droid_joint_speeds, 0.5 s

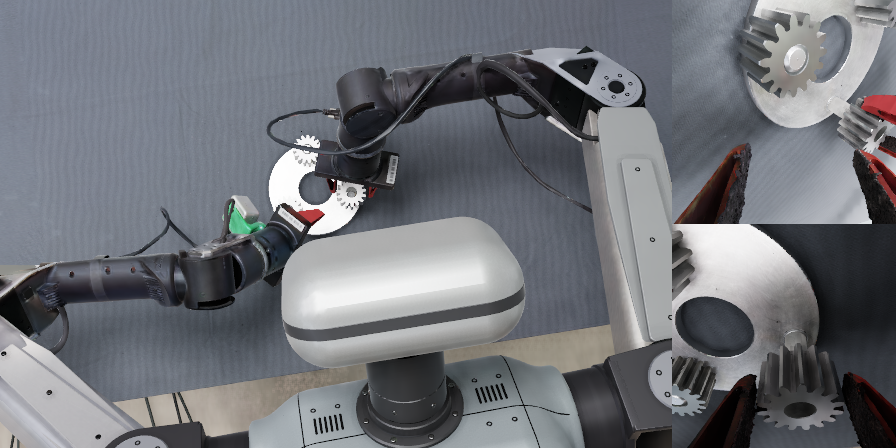R joints 21 166 -77 -8 -85 110, 328 -9 59, -24 9 -97, -36 -93 0, 42. L joints -1 137 -39 64 65 -144, 280 60 62, 29 -54 -79, 59 -55 59, 55. Camera 78 59 1314, 16 -3 -99, -18 -98 0

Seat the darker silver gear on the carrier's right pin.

[-0.04, 0.00, -0.03, -0.04, 0.00, -0.03, 1.00, 0.00, 0.00, 0.00, 0.00, 0.00, 0.00, 0.42]
